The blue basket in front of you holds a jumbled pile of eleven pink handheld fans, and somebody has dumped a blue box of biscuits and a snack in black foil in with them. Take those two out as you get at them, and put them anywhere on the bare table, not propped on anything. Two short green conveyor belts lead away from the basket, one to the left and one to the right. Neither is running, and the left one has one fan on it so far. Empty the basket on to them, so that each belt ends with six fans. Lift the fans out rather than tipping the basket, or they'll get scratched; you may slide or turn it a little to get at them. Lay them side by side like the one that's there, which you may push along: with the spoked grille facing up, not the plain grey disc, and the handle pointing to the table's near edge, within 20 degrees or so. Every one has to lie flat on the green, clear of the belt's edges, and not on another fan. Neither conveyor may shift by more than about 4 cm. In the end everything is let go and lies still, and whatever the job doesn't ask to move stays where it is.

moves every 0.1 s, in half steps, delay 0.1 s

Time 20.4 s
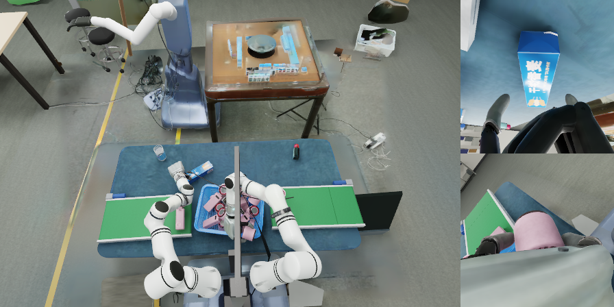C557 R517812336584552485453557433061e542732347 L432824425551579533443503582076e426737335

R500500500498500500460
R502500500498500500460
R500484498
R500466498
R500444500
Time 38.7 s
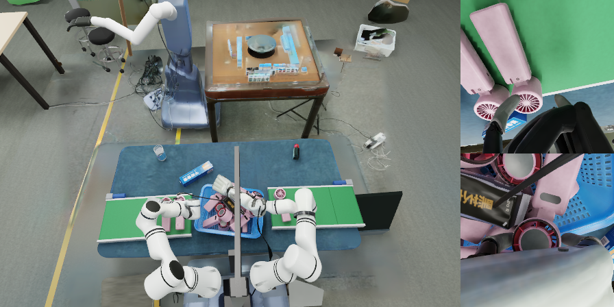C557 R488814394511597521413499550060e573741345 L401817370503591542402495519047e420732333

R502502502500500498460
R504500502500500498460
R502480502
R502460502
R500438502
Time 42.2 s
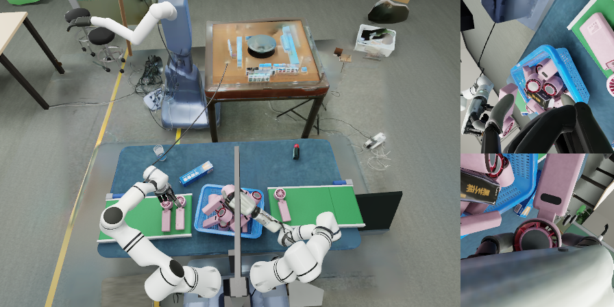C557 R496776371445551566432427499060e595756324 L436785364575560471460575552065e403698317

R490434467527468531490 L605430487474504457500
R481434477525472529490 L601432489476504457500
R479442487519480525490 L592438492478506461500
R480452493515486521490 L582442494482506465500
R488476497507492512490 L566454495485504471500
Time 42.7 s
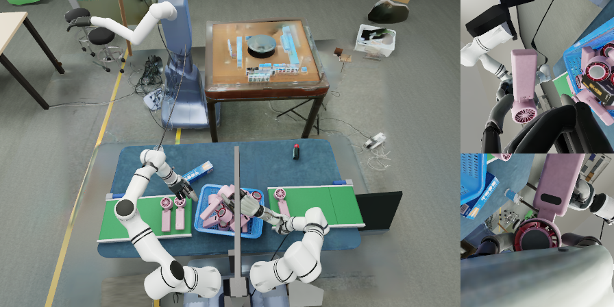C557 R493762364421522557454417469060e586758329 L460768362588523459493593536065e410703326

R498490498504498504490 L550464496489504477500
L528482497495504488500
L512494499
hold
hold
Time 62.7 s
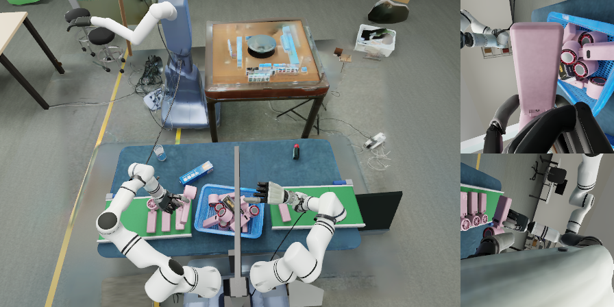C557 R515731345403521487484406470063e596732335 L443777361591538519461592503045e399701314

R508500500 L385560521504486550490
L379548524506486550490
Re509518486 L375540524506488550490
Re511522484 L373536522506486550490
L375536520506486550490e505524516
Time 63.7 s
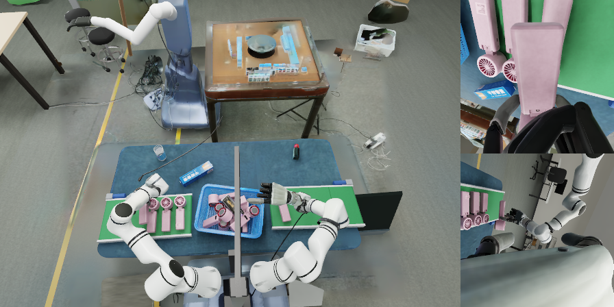C557 R517731345403521488484406469063e600737331 L385805369522588542404528491045e405710323

L439574487500504542490
L452560490500504534490
L466548490499504526490
Re502516490 L478520497499502514490
Re502514492 L490504500
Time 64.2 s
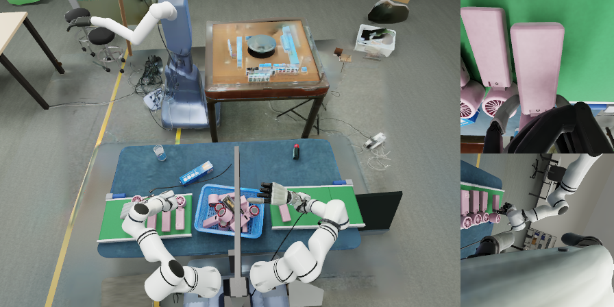C557 R517731345403521488484406469063e600738330 L373821366498591542400501493045e411728329

L490494504
L492494504
L494494504
L494494504
L494494502
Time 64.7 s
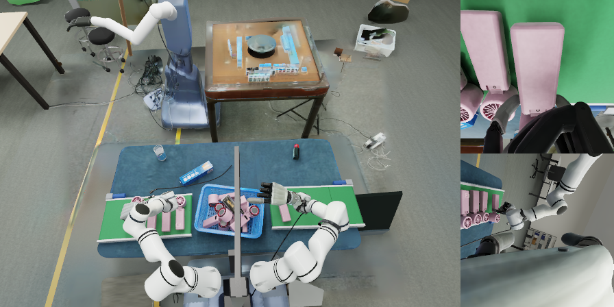C557 R517731346403521488484406469063e601740329 L373821366497591542400500493045e411729329

L496496500
hold
hold
hold
R504512506490506502500 L494502500
R505526512480512503500 L486504499498502500490
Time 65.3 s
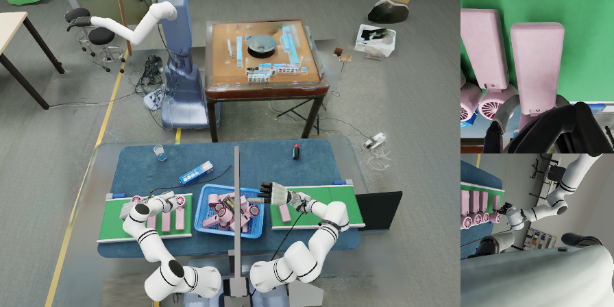C557 R517731346403520489484406470063e602740327 L372821366497591542400499493045e411729329

R509542516466520502500 L488518499
R511550519456524502500 L496528502498502498490
R517558513450526500500 L504542500
R520562509450526498500 L504544502
R524568497450528496507 L504536500
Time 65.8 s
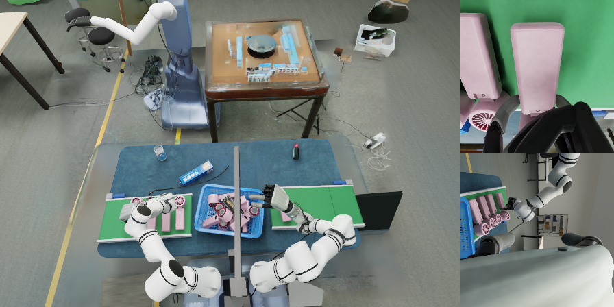C557 R520742350402517502483402506063e608747315 L370827366497591541400500494045e412733328

R529572489450528496507 L504526500
R533576478448528494509 L502512500500502500522
R535580472450532490508 L502506500500502500522
R534586466450532490510 L502502500500500500518
R532590465450530492508 L502502498500500500506
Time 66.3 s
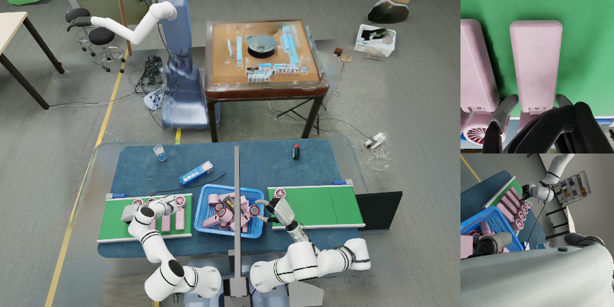C557 R528761345406528519485415550071e615748294 L370831366498591541400499495053e413736329

R525596477448528492510 L504488498
R521600487448528492508 L504474498
R510600504448524492509 L498458500
R499600520448522494508 L502454498
R488590535452516494508 L502456498
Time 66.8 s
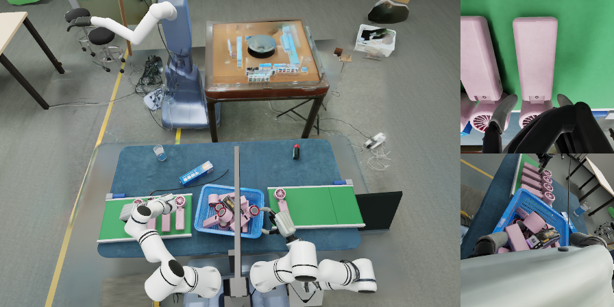C557 R533786343415546525496447584082e614749278 L371825366498591541400499496054e411732328

R484580543456512494506 L502462500
R480560551462508494500 L502480500
R476550551466504496500 L502494500
R473540553470502495500 L504502498
R473538553472502493500
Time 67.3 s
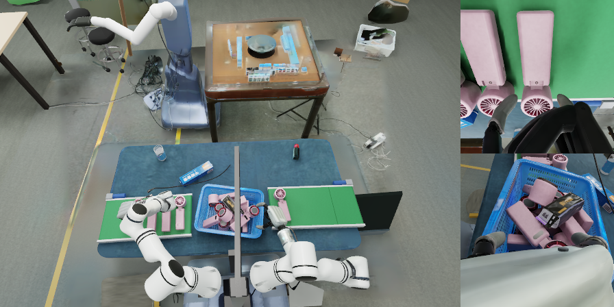C557 R530805355422560513501480598086e612754283 L370818366497591541400499496054e409726328

R473528553474500491500
R476526551475500487500
R478518547479500483500
R480516541481500481500
R484510533483500475500
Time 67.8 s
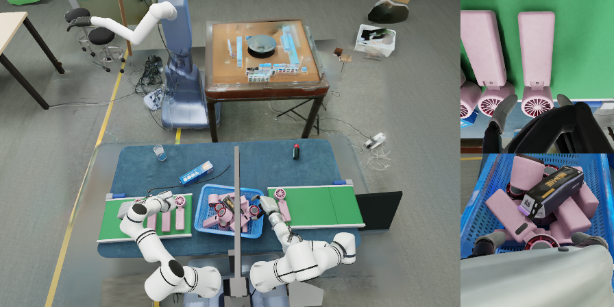C557 R525814367431572499501502600086e606757306 L371818365498591541400499495054e409726328

R489508528485500469500
R491500518488502461500
R498496510490504455500
R500490498492506454500
R504488490496506452500
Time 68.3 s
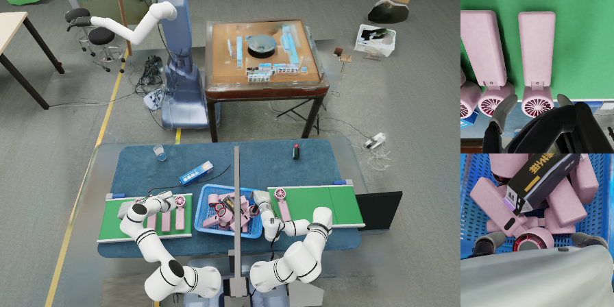C557 R524815372459591490505514599087e588755330 L371818365498591541400499495054e409726328

R507486484500508454500
R509484482500508458500
R507486482502508466500
R507490484503506472500
R504496490501502484500e457486510
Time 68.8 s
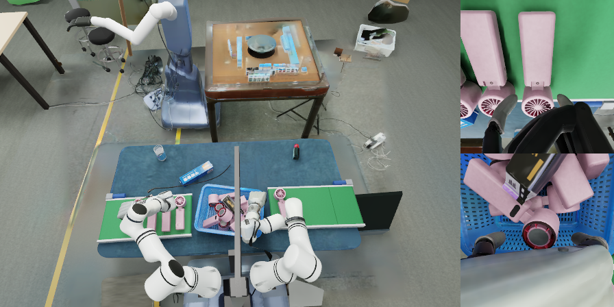C557 R526812368493599491516510598087e562756340 L371818365498591541400499495054e409726328

Re484486509
R504498502
hold
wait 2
R504520504
R504540506
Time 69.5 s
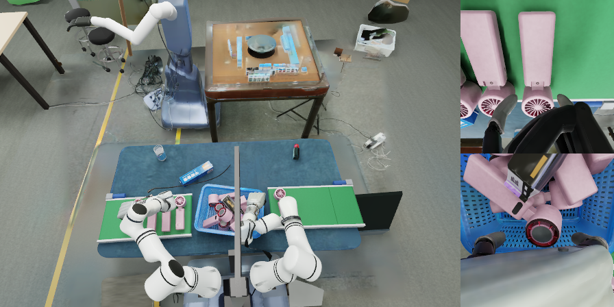C557 R526812367497600491517509598087e558755340 L371818365498591541400499495055e409726328

R502554504
R502560504e498506496
R502552502e496500500
R504542504
R500522504500500500460
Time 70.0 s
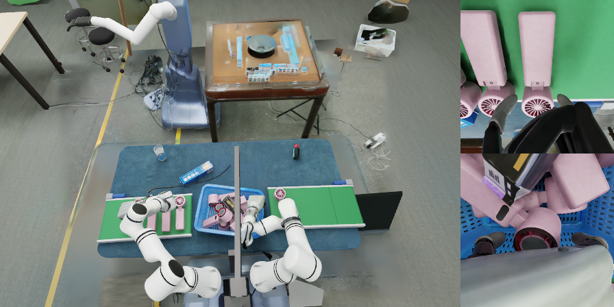C557 R527824369497600491517509598087e559756339 L371818365498591541400499495055e409726328

R500508498500500500460
R500502498500500500460
R500500500500500500460
R500500500500500500460
R500500500500502500460
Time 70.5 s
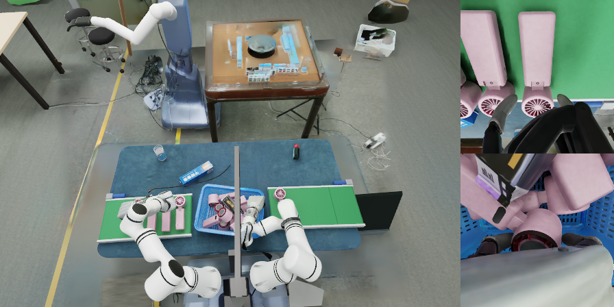C557 R527826369498600491517509598061e558757339 L371818365498591541400499495055e409726328

R500484500
R500466500
R500446502e495462524
R498436504e493452528
R498440506
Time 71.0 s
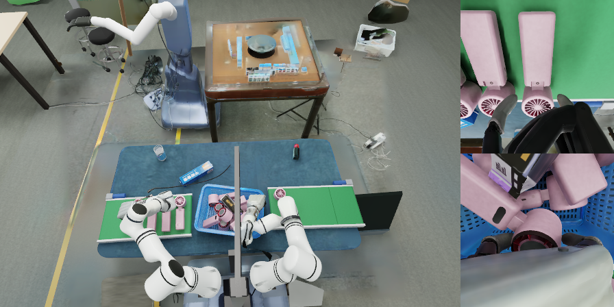C557 R527818368498600491518510598061e558753341 L371818365498591541400499495055e409726328

R498450504
R498472502
R498490502
hold
Re498490504
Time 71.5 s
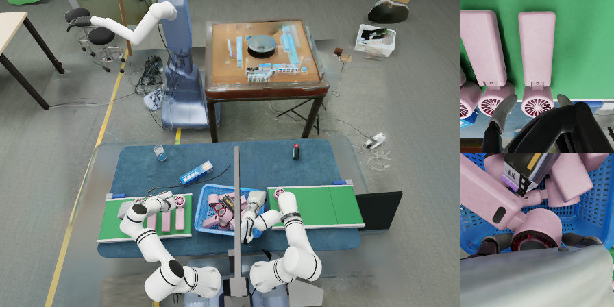C557 R527812369498600491518509598061e557748344 L371818365498591541400499495055e409725328

R482484507506494510490 L514486503497504488513
R463472514511486519490 L530472505493506476513
R441460521517480531490 L546450510492508464509
R429454523518478539490 L564444509490510453505
R415452528522476543490 L580432510493508446500
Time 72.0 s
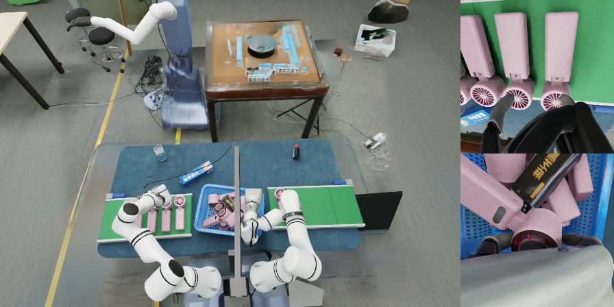C557 R517806372481598499507502600061e560745345 L379812366519592533402520501064e405716324

R406456532524474543490 L590428506493506444500
R398462535522472543490 L600426507495502442500
R394468537522474543490 L606428503497500440500
R394470539522474543490 L608432503497498440500
R394472537522470543490 L606434505497498442500
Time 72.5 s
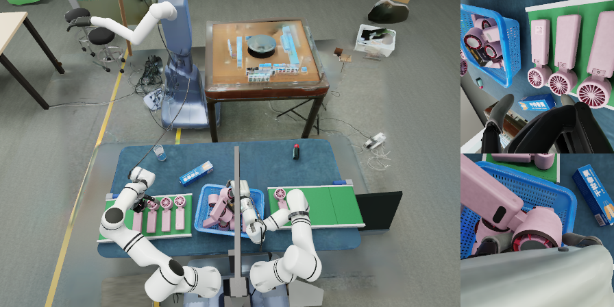C557 R491794381443581509488480597061e567744345 L404794367565572524425566505065e400704317

R396470535522468541490 L604438509497498442500
R402470531522468537490 L600442509499498444500
R409464528520468535490 L592450510498500448500
R417464526517468531490 L584454512498502452500e505540518
R429464523515472523490 L566466511500500464500
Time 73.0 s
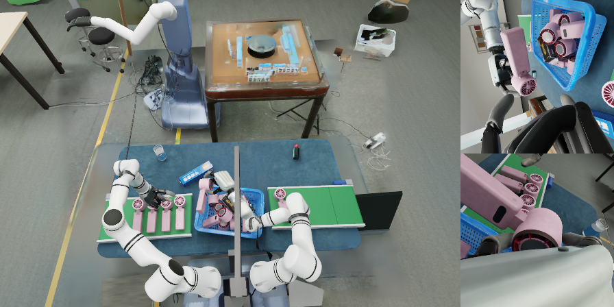C557 R466784389415552501474456586061e567748343 L429779370591533523465594504065e400707318

R437464519513476519490 L552474506499500472500
R451470514509482516490 L524488503499500486500
R463478512508488510490 L508498500
R482488507504494506490
R494492504
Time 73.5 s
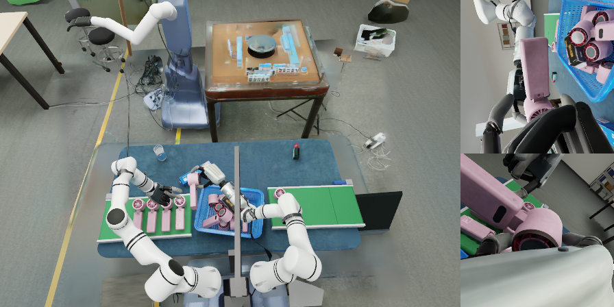C557 R453778393409540490467445577061e559749343 L437774371596518523480598504065e401712320

hold
hold
hold
hold
hold
hold
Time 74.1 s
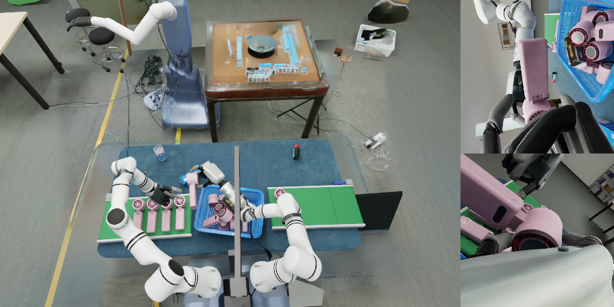C557 R453777393409539490467444576061e559750343 L437774371596518523480598503065e401712320

hold
R514510491496502502490
R527520479490506504490
R539532470484508505490 L515508485494496492500
R542532464482506507490 L531516471489494483500
R540530468486506505490 L544522462485492477500
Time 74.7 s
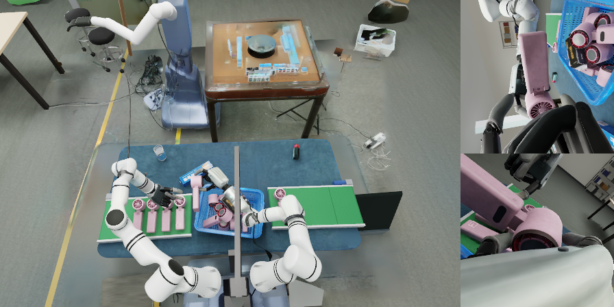C557 R458781389407535491472449582061e563752342 L439776369596516524484599500065e400713319

R533526474488506503490 L550524460483488475500
R519516485492502504490 L542522466483490479500
R506508492 L533518476485492483500
R500504496 L519508489492494490500
R500504496 L506502496
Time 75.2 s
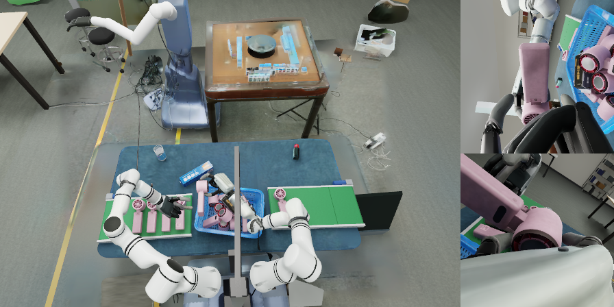C557 R464784385406532491476454586061e568755339 L449781361595503530501599486065e396721316

R500504496
hold
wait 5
L518498501
L534498502
L538498502
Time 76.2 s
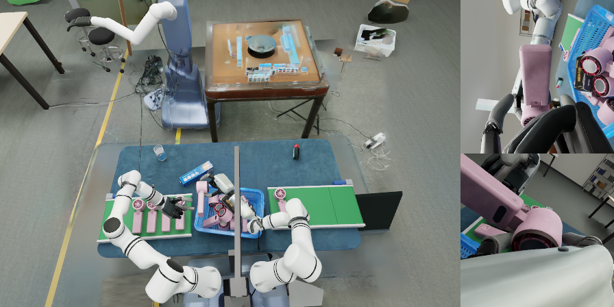C557 R464785385406532491476454586061e568755339 L452781361595502531502599485065e396722315

L530500503
L524498503
L522498501
L516500499
L514500501
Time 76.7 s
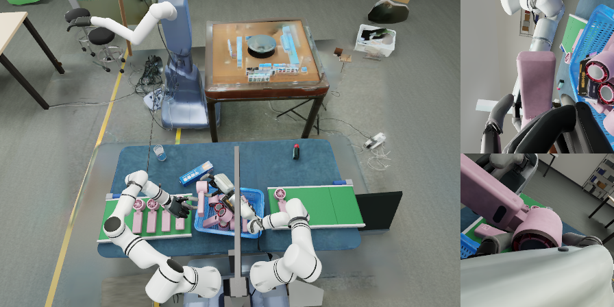C557 R464785385406532491476454586061e568755339 L458781361595502531502599485065e396721316

L514500501
L516500501
L516500501
L512502501
L504502498500502500460
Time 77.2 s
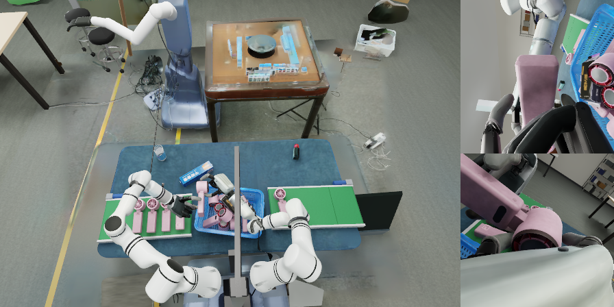C557 R464785385406532491476454586061e568755339 L462781362595502531502599486065e397721316

L500502498500502502460
L500502498500502502460
L500502498500500500461
L500502498500500500461
L500500498500500500461
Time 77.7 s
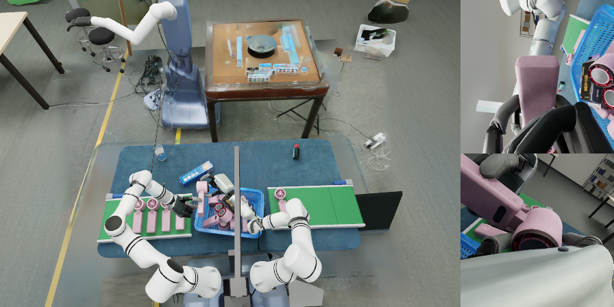C557 R464785385406532491476454586061e568755339 L462781362595502531502599486045e397721316

hold
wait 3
R500498502500500500537
R500498502500500500537
R500498502500500500526
R500502500500500498506
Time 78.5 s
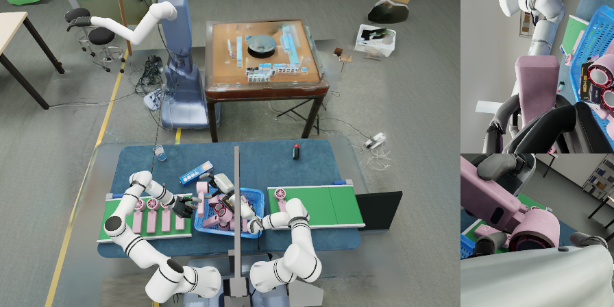C557 R464784385406532491476454586085e568755339 L462781361595502530502599486045e397721316

hold
hold
hold
R522502507
R541504512
R567504517
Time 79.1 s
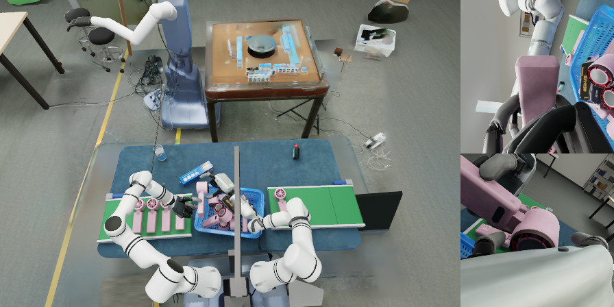C557 R466784385406532490476454586086e570754339 L462781361595502531502599486045e397721316

R579500516
R593496516 L474506501499500512490
R597492515 L448512502501498524490
R596488510 L416524502502496536490
R592486506 L400530501504496544490
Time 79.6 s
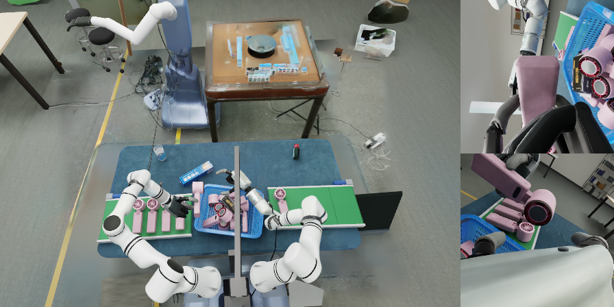C557 R487782389406531490476455586086e584746338 L455782362594512532492599486045e397717316

R574490503 L386540501504496550490
R558492503 L384544501502498552490
R530498499 L382546500502498552490
R512500499 L382546500502498552490
R500504498 L380540500502498552490e500496498
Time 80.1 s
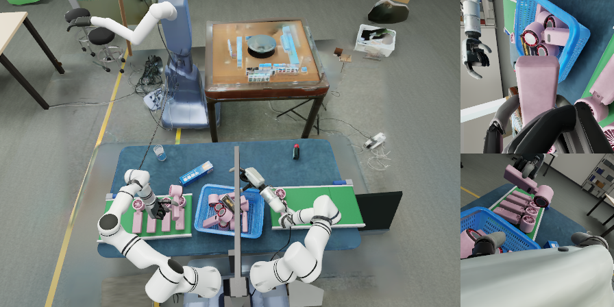C557 R500780390406532491476454586086e593740335 L427793362579550535451586486045e396709314

R500504498 L378532500504498552490e500500500
L376524498504498550490
L372516498504496548490
L370510502506496548490
L372508500506498548490
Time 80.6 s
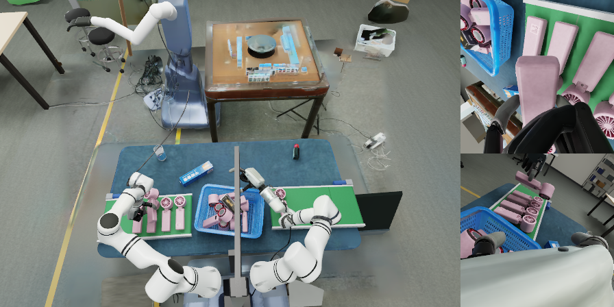C557 R500780390406532491476454586086e593740335 L395800361549578540420558485045e397708314

L376514498504500546490
L378524494502502546490
L394544489500506544490
L405556486500508544490
L427566485498510538490
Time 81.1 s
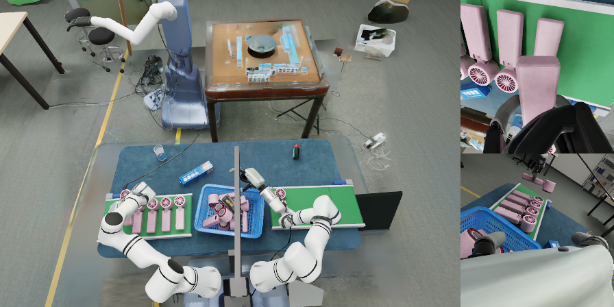C557 R500780390406532491476454586086e593740335 L366807360514589543403522486045e397713315

L441568485497512532490
L456558490497510524490e506570504
L468548491497508518490e508562500
L482522497499504512490
L492504500500504506490
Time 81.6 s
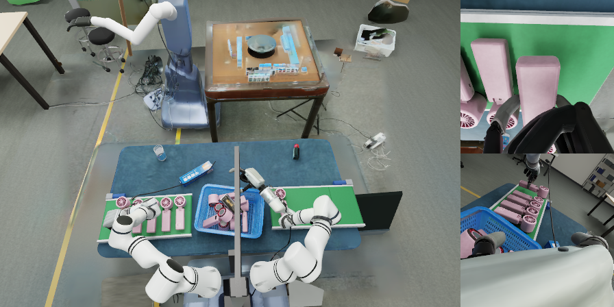C557 R500780390406532491476454586086e593740335 L354822356497591541400501492045e398729317

L496494504
L496496502
L494496502
L494494502
L496496502
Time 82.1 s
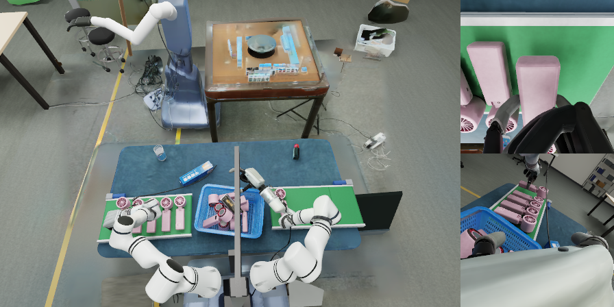C557 R500780390406532491476454586086e593740335 L354822356497591541400499494045e399730317

hold
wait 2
R499508488508496492500 L496502500500498496490
R497516476515492487500 L494506500502498494490
R498526462523486479500 L498518500502498494490
R498534454529484473500 L504530500500500494490
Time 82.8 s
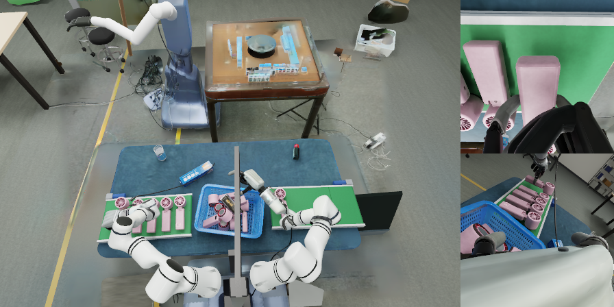C557 R500783385410542489467449579087e593740335 L352823356498591542400501492045e398731317

R496540448533482470496 L508540502
R497542446533480470500 L506544502
R497542444535476470495 L506536500
R499542444535476470500 L506526500
R501542446533478472500 L502512500500502498515
